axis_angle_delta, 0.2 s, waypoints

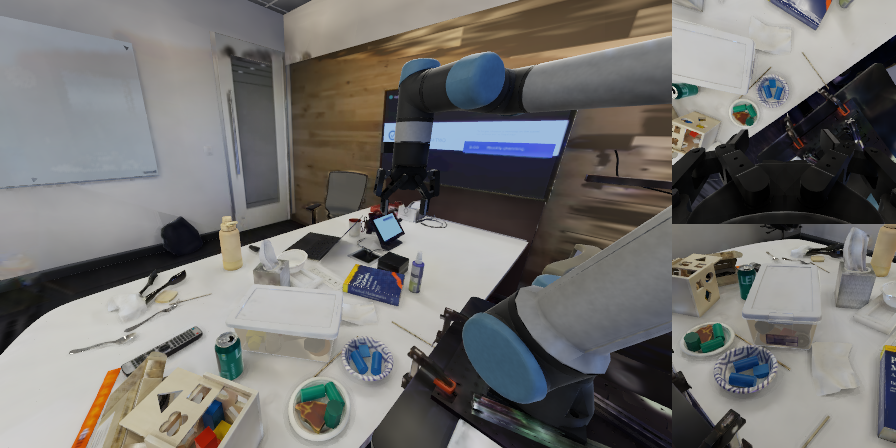R 322 10 478, -3 3 -100, -67 -74 0, 85. Camera 75 534 645, 62 -71 -34, -74 -67 3

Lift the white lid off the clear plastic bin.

position: 0.6 0.1 -0.1; rotation: 0.01 -0.02 -1.00 0.2
